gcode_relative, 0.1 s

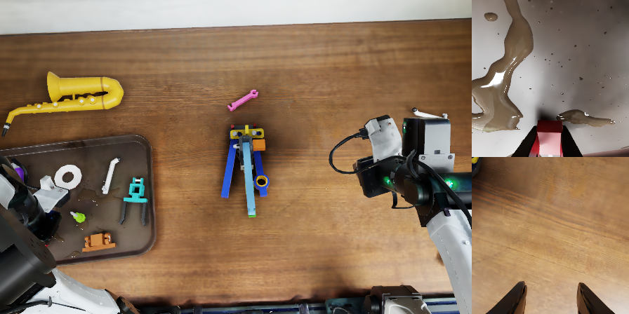R 274 -229 174, 48 13 -87, 27 -96 0, 35. L 187 455 18, -25 10 -96, -29 -96 -2, 14. Camera 27 35 890, 36 -1 -93, -4 -100 0

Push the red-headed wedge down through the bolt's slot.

T1 G91 G1 X0.0 Y0.0 Z0.0 A0.0 B0.0 C0.0 S34.8
T2 G91 G1 X7.2 Y2.9 Z7.3 A-0.1 B-0.1 C-2.3 S0.0
